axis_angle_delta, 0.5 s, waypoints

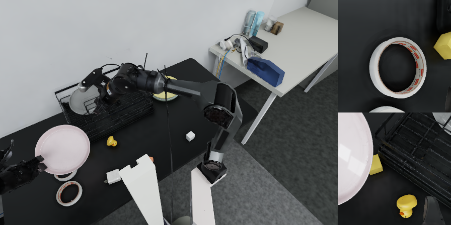R 353 -49 289, 53 33 -78, 53 -85 0, 30. L 330 232 155, 45 -41 -79, 2 -88 47, 4. Camera -146 18 802, 50 -36 -79, -59 -81 0

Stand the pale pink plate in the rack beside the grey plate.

right position: 1.3 3.1 0.7; rotation: -0.09 0.12 0.99 3.6; gripper: 3.0
left position: 2.0 -3.0 5.0; rotation: 0.11 -0.97 -0.19 14.6; gripper: 0.0
